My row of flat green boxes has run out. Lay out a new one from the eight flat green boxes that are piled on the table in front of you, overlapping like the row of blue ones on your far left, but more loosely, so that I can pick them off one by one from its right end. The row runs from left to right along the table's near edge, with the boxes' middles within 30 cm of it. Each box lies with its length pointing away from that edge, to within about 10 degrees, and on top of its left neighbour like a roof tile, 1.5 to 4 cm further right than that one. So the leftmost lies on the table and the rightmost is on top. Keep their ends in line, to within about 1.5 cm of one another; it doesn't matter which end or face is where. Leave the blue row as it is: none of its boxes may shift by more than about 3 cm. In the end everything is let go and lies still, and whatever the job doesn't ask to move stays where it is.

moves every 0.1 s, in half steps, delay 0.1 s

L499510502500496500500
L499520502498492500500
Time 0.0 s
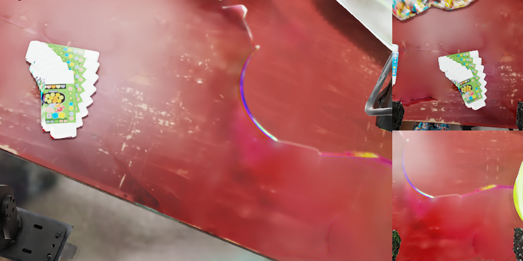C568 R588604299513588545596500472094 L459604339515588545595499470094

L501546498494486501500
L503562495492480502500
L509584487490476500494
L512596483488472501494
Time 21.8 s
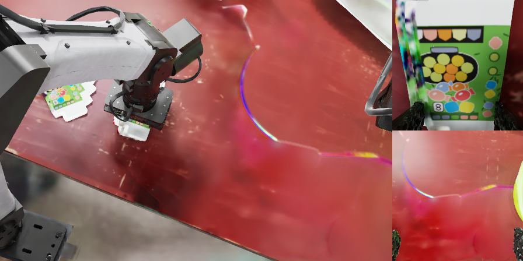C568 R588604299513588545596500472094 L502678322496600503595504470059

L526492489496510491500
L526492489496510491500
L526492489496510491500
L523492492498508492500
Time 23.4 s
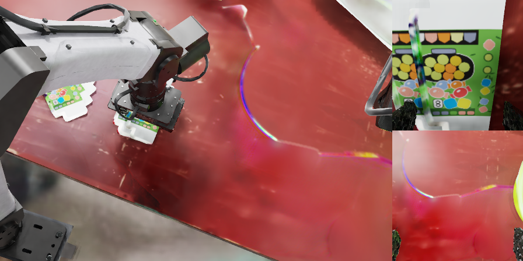C568 R588604299513588545596500472094 L506676322501600501594499465073

L411446514504466501500
L379446528508450498500
L353470529508434498500
L343494517504426501500
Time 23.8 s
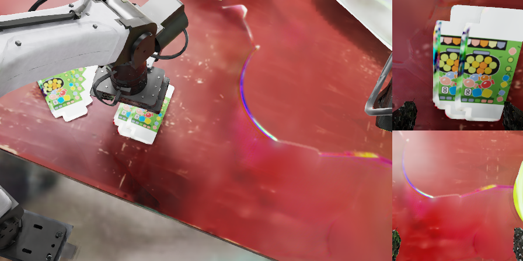C568 R588604299513588545596500472094 L494667328506600508599496484073

L360514510502424501500
L378522514508422498500
L406528511510428498500
L424534511510432500500
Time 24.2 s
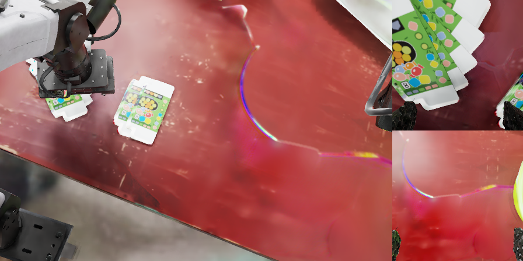C568 R588604299513588545596500472094 L474670330503600508598495521073

L450532506509448502500
L463530501507460502500
L470522497505474505500
L472518495503480505500
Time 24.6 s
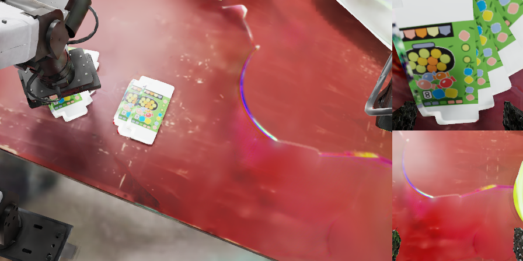C568 R588604299513588545596500472094 L470674330503599510592493538073

L476512496504486507500
L476510494504488507500
L476510494502488508500
L475510492502488508500
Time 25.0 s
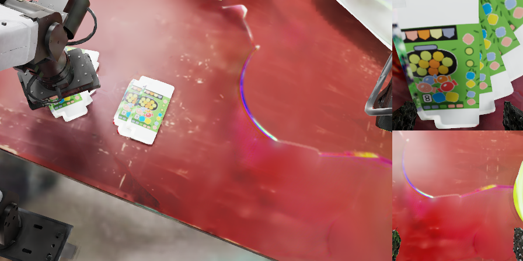C568 R588604299513588545596500472094 L470674331504599511592492539073

L475510492502488508500
L478506493501490506500
L485500500503494503500
L493496506
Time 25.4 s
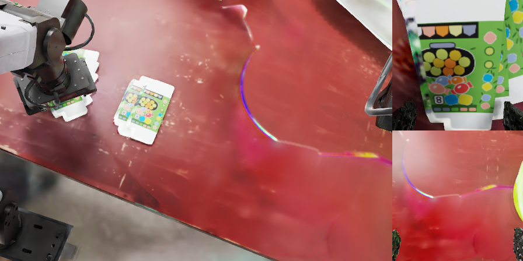C568 R588604299513588545596500472094 L468676329500599510590495543073

L499496502
hold
hold
hold
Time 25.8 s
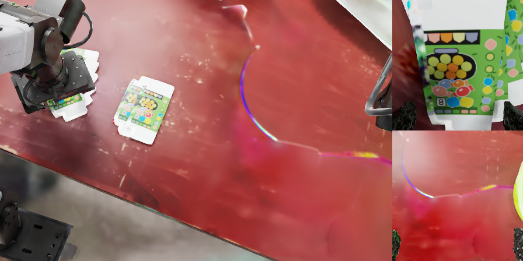C568 R588604299513588545596500472094 L467675330500599512590495543073

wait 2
L500504502
L501508504502500500500
L501510504
L501512504
L501512506501500498500
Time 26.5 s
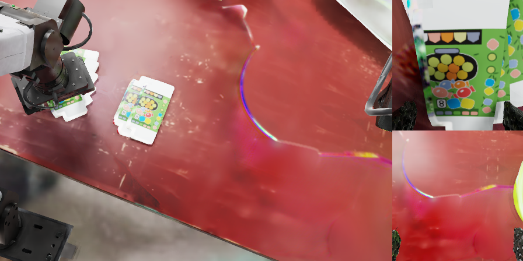C568 R588604299513588545596500472094 L467676330500599513590495544073

L501512504
L500512502
L502510501
L502508501
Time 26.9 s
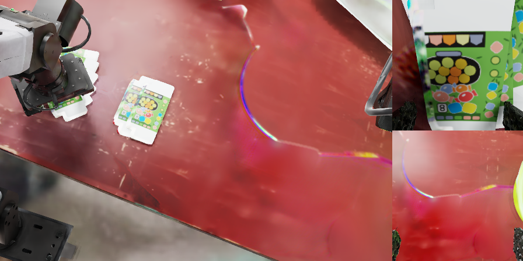C568 R588604299513588545596500472094 L467677330500599514590494544073

L502506501
L502506500498500499495
L502506500498500499495
L502506501498500499492
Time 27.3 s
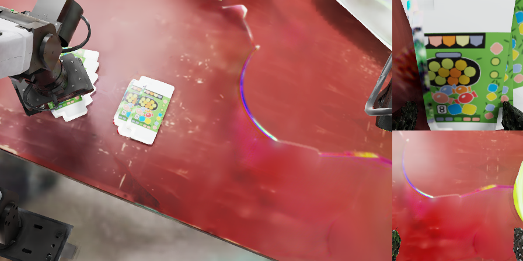C568 R588604299513588545596500472094 L467677330500599514589493544069

L504506501498500499492
L504506499498500499492
L504506499498500499492
L503504497498500499492
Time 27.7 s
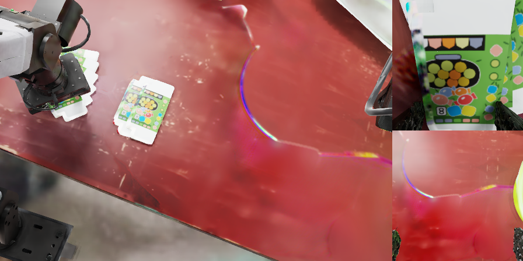C568 R588604299513588545596500472094 L467677330501599514589493544057

L501504498498500500493
L503504497498502500495
L503504497
L503504497
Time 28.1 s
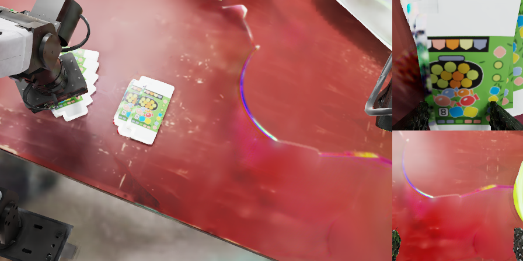C568 R588604299513588545596500472094 L466677330500599514589493545051

L503504497
L503504497
L503504497
L501504498
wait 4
L501504498
hold
hold
hold
L501502498
hold
hold
L499496496
L498490492498500500500
L500486494498500500522
L505484495500500500522
L510486500500502500512
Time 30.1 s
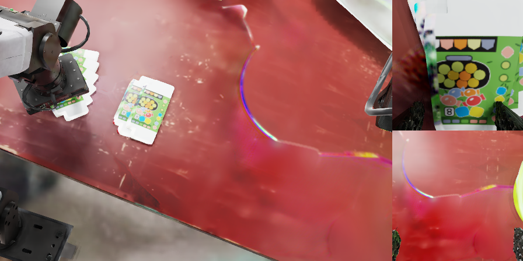C568 R588604299513588545596500472094 L465677330498599513589496545072

L515486502500504498500
L516488504
L516488504
L514490505
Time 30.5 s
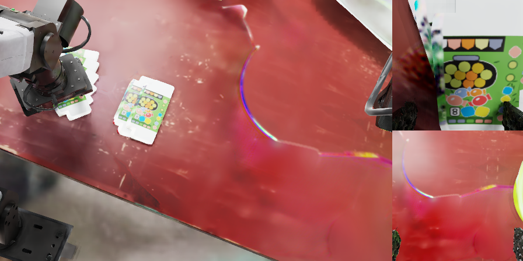C568 R588604299513588545596500472094 L466677330498599513589496545072

L512488505
L512488505
L511488503
L511488503
L509490504
L507490502
L502492501
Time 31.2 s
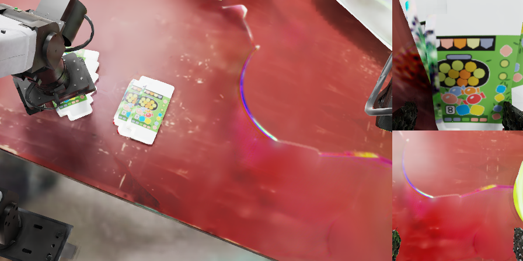C568 R588604299513588545596500472094 L467676331500599514590494543072

L500496498
L499498494
L499500494
L499498496
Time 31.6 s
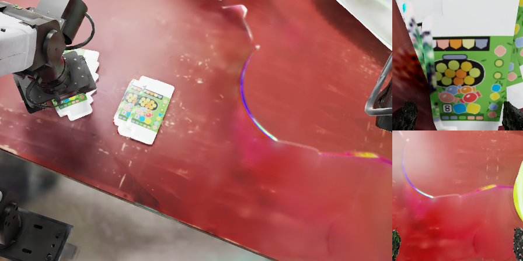C568 R588604299513588545596500472094 L468676331500599514590494543072

L500498498
hold
hold
hold
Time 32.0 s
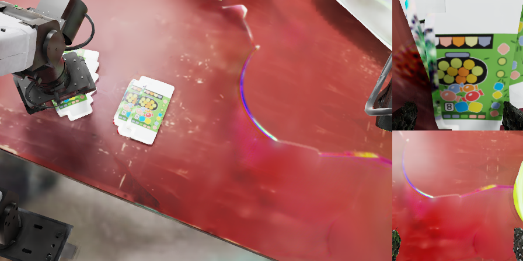C568 R588604299513588545596500472094 L468676330499599513590495543072

L504500501
L511500501
L511502503
L511502503501500498500
L506504507
L504508507
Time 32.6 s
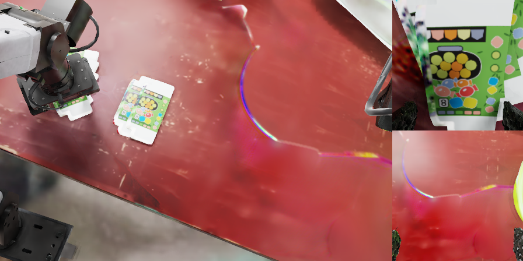C568 R588604299513588545596500472094 L469676330500599513590494543072

L502510508
L502512508
L502512508
L501514506
L501514504
L501514504
L501514504
L500514502
L501512504
L500512502
L500510502
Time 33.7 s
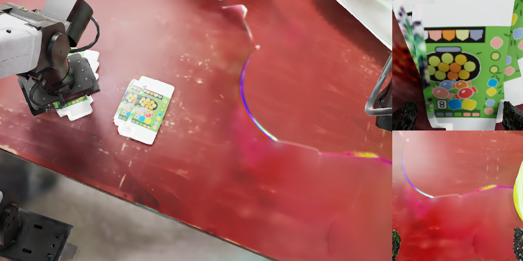C568 R588604299513588545596500472094 L469677330500599513590494543072

L498508499
L497504497
hold
hold
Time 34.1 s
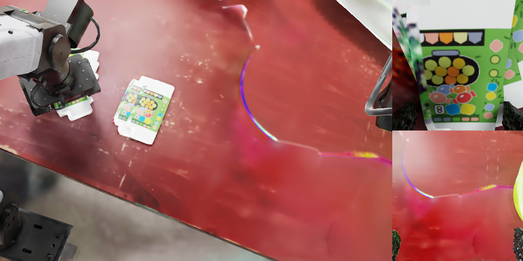C568 R588604299513588545596500472094 L470678330501599513590494543072

hold
L498500499498500500495
L498500499498500500495
L498500499498500500492
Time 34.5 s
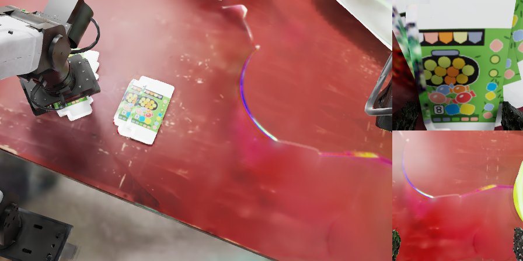C568 R588604299513588545596500472094 L470678330501599513590493543068

L500500498499500502492
L500500498499502502492
L500500500499500502492
L499500502500500502492
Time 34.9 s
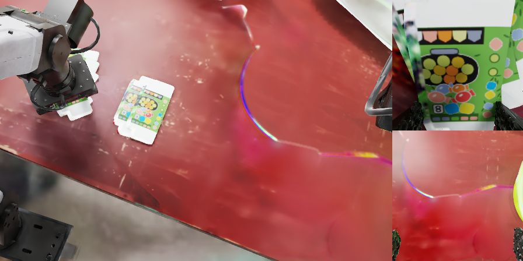C568 R588604299513588545596500472094 L470678330501599513590493543059

L499500502500500502492
L499500502500500502495
L499500502500500502506
hold
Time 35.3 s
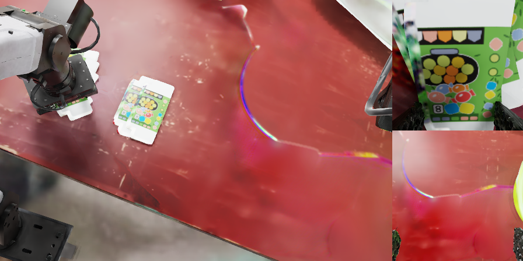C568 R588604299513588545596500472094 L470678330501599513590493543059

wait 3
L494486493495500503504
L490474484491498504500
L509456479491504506500
L531440478495512505500
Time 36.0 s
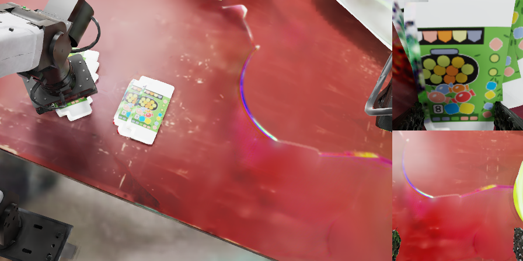C568 R588604299513588545596500472094 L470676329500600510590496543059

L578440474498530507500
L610446468498542507500
L627464462494554510500
L626484460491560513500
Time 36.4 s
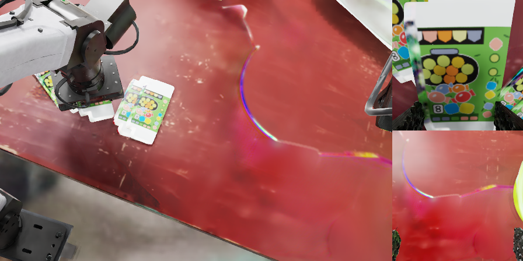C568 R588604299513588545596500472094 L488669326501600509598498520059

L610504462489564515500
L597510469491566515500
L573518478493564512500
L556522484493560512500
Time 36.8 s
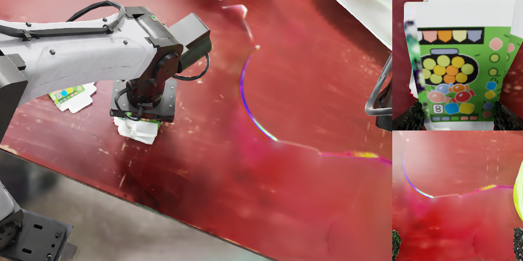C568 R588604299513588545596500472094 L508673321497600504599504487059

L528520489494546510500
L515516494496534507500
L501504498499522504500
L500498502500514502500
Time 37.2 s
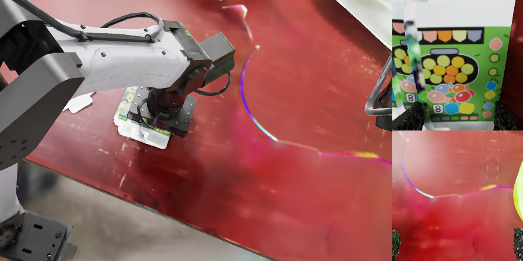C568 R588604299513588545596500472094 L511678319492600501595508470059

L502492501502510501500
L502492501502508500500
L502492501502506500500
L502492501502506500500
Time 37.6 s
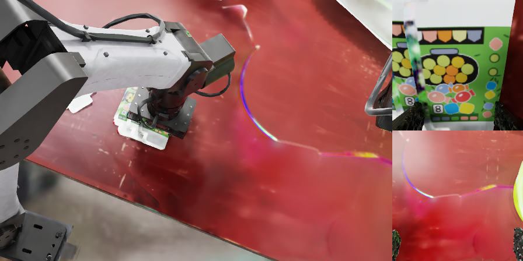C568 R588604299513588545596500472094 L511678319492600501595508468059

L502492501502506500500
L502492501
L502492501
L502492501
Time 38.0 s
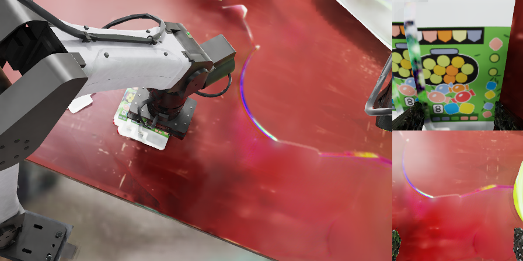C568 R588604299513588545596500472094 L511678319492600502594508467059

L502492501
L500494502
L500496500
L500496500
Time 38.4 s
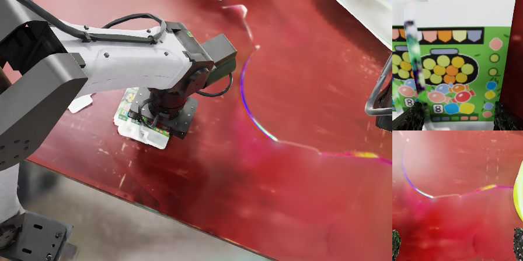C568 R588604299513588545596500472094 L511678319492600502594508466059

L500496498
L498496499
L498496499
L498496499
L498496499
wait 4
L498498499500500500516
L495498495499500502516
L493488496497500503511
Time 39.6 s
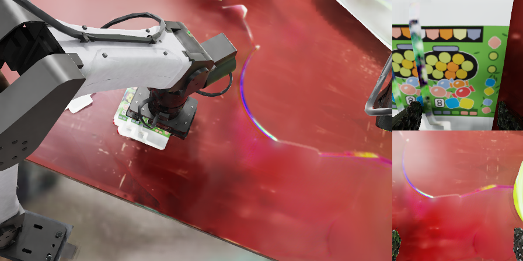C568 R588604299513588545596500472094 L511677319492600502594508466074

L493478496
L478460510501490498500
L464448521505480495500
L421452540508460490500
